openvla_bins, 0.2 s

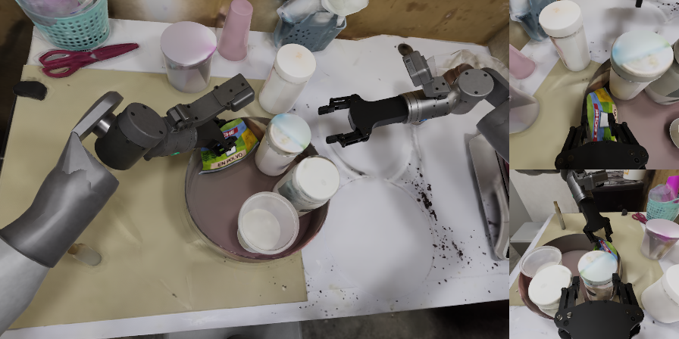R 139 -85 626, -98 21 6, -17 -92 35, 54. L -56 -75 660, 42 -13 90, 55 83 -13, 33. Camera 695, 21 -37 -90

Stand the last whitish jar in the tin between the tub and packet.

129 127 129 126 130 130 188 136 114 105 127 129 128 140
